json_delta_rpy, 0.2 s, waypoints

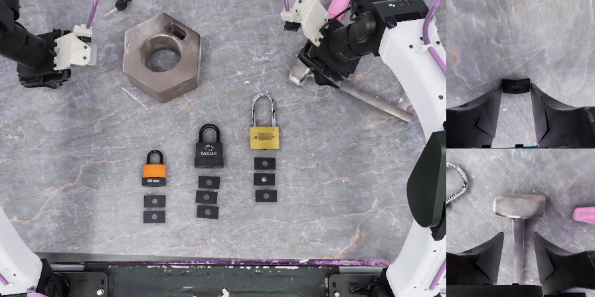R 426 -199 49, 11 40 -91, 90 -43 -9, 48. L 421 330 21, -2 -34 -94, -100 -3 3, 42. Camera 142 -6 851, 15 0 -99, 1 -100 0

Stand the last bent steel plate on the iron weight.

{"right": {"position": {"x": -0.1, "y": 0.0, "z": -0.2}}, "left": {"position": {"x": -1.2, "y": -26.3, "z": 52.2}, "rotation": {"roll": 0.3, "pitch": -1.0, "yaw": 13.5}, "grip": 0.36}}
